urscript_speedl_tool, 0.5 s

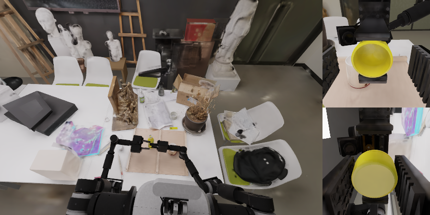R -57 1186 541, -99 -6 9, -6 100 0, 30. L -79 1184 541, 99 8 -8, -8 0 -100, 55. Camera 1410, 2 78 63, 100 -3 0

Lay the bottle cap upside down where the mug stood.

speedl(in_tool([-0.001, 0.001, 0.000, 0.00, 0.00, 0.00]), a=5) # right
rq_move(255) # right
speedl(in_tool([-0.001, 0.000, 0.013, -0.01, 0.02, 0.00]), a=5) # left
rq_move(189) # left
